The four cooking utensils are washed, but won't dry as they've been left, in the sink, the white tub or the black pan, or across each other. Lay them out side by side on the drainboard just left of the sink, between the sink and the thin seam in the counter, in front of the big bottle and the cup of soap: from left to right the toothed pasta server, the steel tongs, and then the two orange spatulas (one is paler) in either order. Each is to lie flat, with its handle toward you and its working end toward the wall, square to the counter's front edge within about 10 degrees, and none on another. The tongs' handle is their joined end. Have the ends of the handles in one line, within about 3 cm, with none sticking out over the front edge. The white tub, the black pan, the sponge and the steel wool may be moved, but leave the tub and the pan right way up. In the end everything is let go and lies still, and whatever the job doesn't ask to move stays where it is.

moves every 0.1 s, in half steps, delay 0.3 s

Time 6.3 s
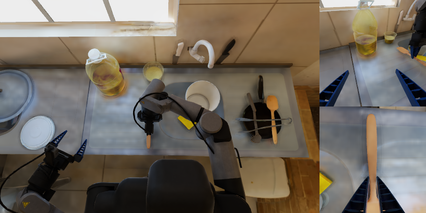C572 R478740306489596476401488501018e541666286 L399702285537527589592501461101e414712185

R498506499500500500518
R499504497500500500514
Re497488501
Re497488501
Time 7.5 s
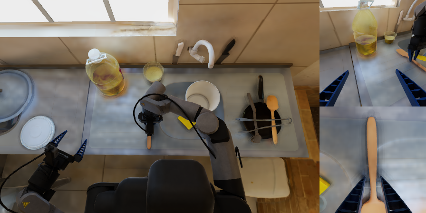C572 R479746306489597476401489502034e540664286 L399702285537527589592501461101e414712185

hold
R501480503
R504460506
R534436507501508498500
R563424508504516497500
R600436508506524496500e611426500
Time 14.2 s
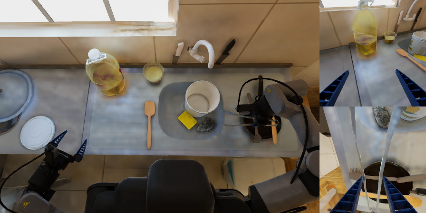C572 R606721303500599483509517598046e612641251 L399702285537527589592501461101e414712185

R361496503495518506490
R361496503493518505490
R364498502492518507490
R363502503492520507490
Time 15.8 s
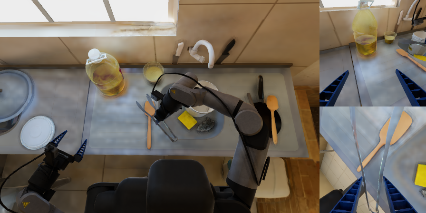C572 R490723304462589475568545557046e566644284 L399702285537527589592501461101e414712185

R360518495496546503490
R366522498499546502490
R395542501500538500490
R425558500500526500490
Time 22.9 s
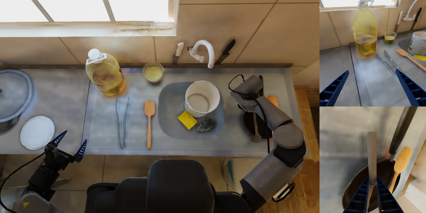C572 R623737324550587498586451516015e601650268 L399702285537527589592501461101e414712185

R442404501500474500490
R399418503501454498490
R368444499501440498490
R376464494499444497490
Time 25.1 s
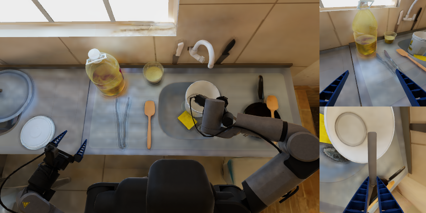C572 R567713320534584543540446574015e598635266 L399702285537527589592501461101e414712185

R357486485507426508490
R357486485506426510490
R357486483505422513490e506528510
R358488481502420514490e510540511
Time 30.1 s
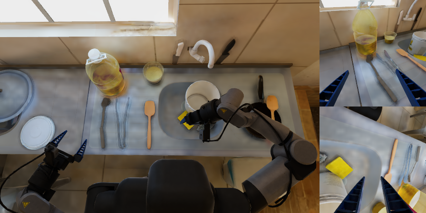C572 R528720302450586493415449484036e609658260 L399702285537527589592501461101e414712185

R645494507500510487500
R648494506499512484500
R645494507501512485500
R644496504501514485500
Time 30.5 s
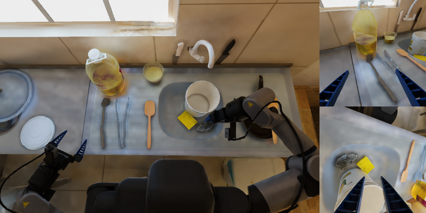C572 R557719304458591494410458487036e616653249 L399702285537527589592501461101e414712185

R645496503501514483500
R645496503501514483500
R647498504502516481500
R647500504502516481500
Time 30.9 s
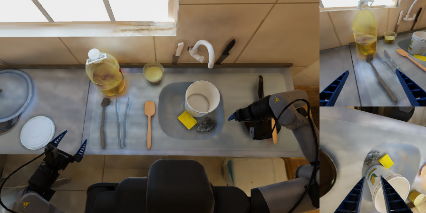C572 R587717305468595498405468494036e619649241 L399702285537527589592501461101e414712185

R643500502502516481500
R641502505504516482500
R639506506504516482500
R610522506502514486500
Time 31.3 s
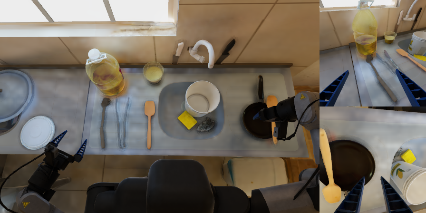C572 R618717306482598503402481503036e619648240 L399702285537527589592501461101e414712185

R580536505501510489500
R539526503500506496500
R512508499
hold
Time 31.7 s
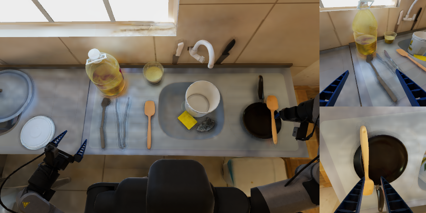C572 R644720307494600506401493512036e618650244 L399702285537527589592501461101e414712185

hold
hold
hold
R499528502
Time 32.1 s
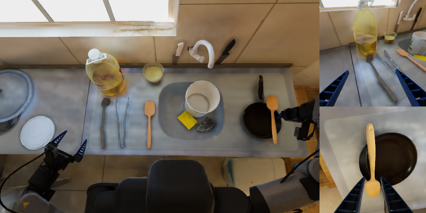C572 R647722307495600506401494514036e617652246 L399702285537527589592501461101e414712185

R499558502498500504500
R497572496
R499568497
R500552496
R500540496
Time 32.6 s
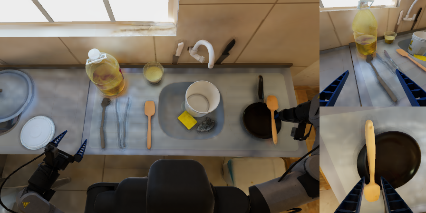C572 R646729308494600506401493513036e617654247 L399702285537527589592501461101e414712185

R501524498
R499516497
R500508500500500500463
R498506499500500500463
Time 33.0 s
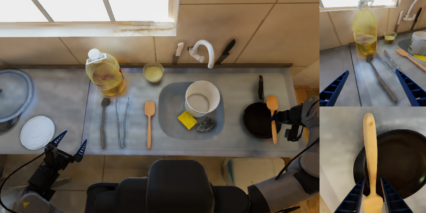C572 R646739308493600506401493514036e617658248 L399702285537527589592501461101e414712185

R500504500500502500478
R501504498500502500483
R501504498500500500483
R501502498500500500483
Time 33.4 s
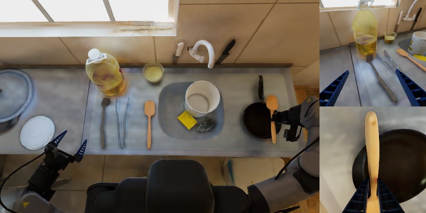C572 R646740308493600506401493514017e617659248 L399702285537527589592501461101e414712185

R501488498
R501472498e501476498
R496440500e502462492
R492416503
R449428505500498500490
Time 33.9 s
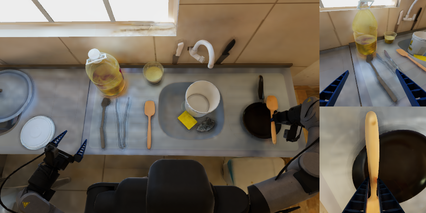C572 R646739307493600505401492514017e617658248 L399702285537527589592501461101e414712185

R409446505499496502490
R408468503498492504490
R431478500
R465488499
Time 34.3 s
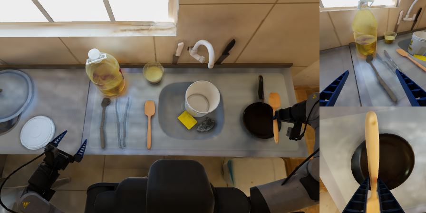C572 R639726307493600504401492515017e618650244 L399702285537527589592501461101e414712185

R492492503
R503496504
R501496503
hold
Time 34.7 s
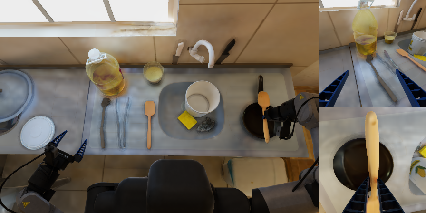C572 R627723307491600503401491512017e619647241 L399702285537527589592501461101e414712185

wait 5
R460498501
R419494503
R380490505501494498490
R364490506502494496490
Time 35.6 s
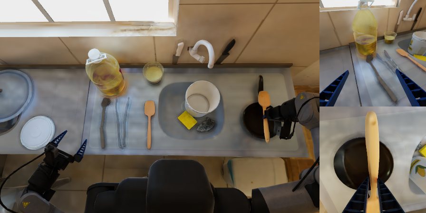C572 R626722307492600504401491513017e618646241 L399702285537527589592501461101e414712185

R353490505501492498490
R352490505501492498490
R352492503502492496490
R352494500501490498490
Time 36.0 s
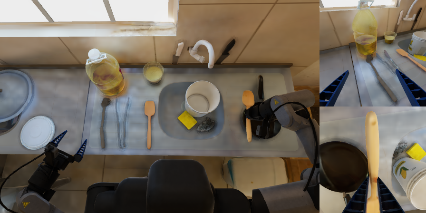C572 R605721308494600504401493514017e618645240 L399702285537527589592501461101e414712185

R352496498499490497490
R352498498500490496490
R351500496500488496490
R353502492497486496490
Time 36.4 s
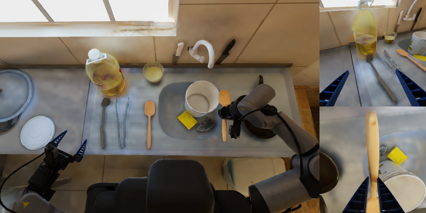C572 R572719309496600504401495511017e613647252 L399702285537527589592501461101e414712185

R353506492497488496490
R355508493500490496490
R356512491501490498490
R356514491501492498490
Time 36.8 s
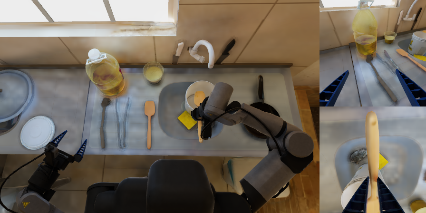C572 R545720308498600503400498505017e601649268 L399702285537527589592501461101e414712185

R356518491502496501490e375494540
R355520488e374492527
R360524491505498504490
R356528491505500507490
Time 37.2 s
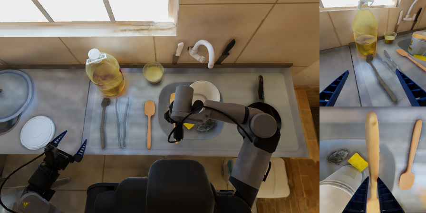C572 R511722306499600503400499501017e574651283 L399702285537527589592501461101e414712185

R361534489504502506490
R359536488505504507490
R384552491505504507490e396514477
R409566492505502504490e413518474
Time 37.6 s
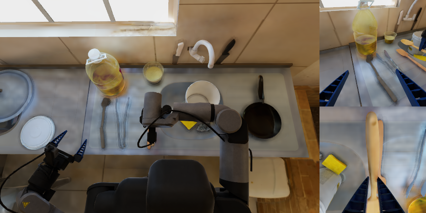C572 R485727305496600506400496501017e552652287 L399702285537527589592501461101e414712185

R460564501
R490556498
R504540500
R502526496
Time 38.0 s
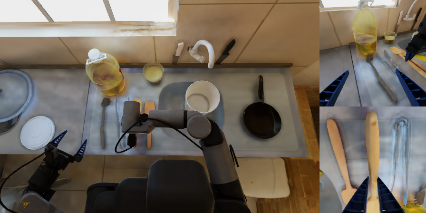C572 R460737304491599510401490503017e530656283 L399702285537527589592501461101e414712185

R500514500498500499520
R501510498498500499520
R501506498498500499515e498490499
R500506496e498490499
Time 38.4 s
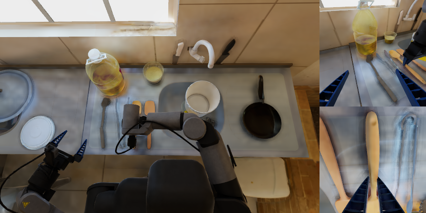C572 R459745304491599510400491503019e528660282 L399702285537527589592501461101e414712185

hold
hold
hold
hold
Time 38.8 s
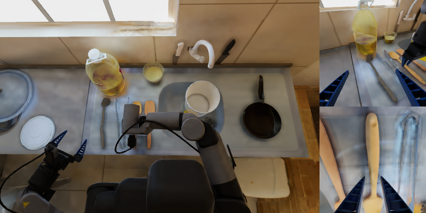C572 R459746303491599509400491503036e527659282 L399702285537527589592501461101e414712185

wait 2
R503486499
R503470499
R507440499
R512420497
R532406502498500499500
R549402504497500496500
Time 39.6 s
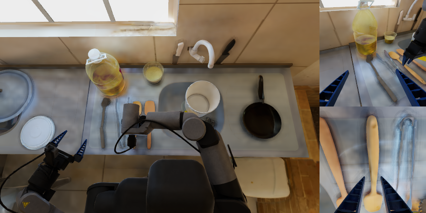C572 R459743303491599509400491503036e528657282 L399702285537527589592501461101e414712185

R548418505e540440499
R536438504498498499500e533448496
R520468505
R507490503
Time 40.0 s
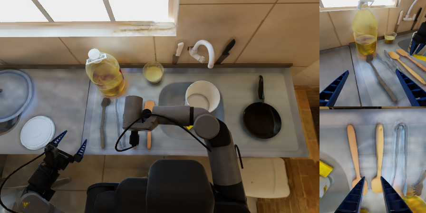C572 R467724303493599507400493503036e535646283 L399702285537527589592501461101e414712185

hold
hold
hold
hold
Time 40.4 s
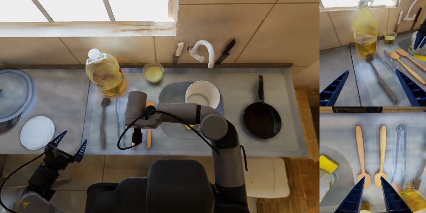C572 R470718303493600507400493503036e538641283 L399702285537527589592501461101e414712185

hold
hold
hold
hold
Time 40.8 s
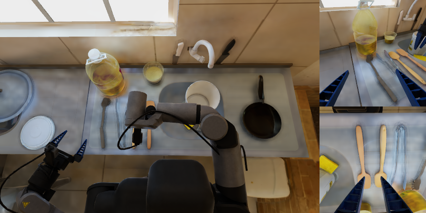C572 R470718303493600507400493503036e538641283 L399702285537527589592501461101e414712185

hold
hold
hold
hold
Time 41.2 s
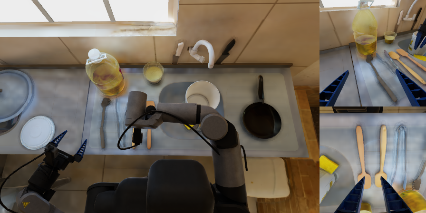C572 R470718303493600507400493503036e538641283 L399702285537527589592501461101e414712185

done
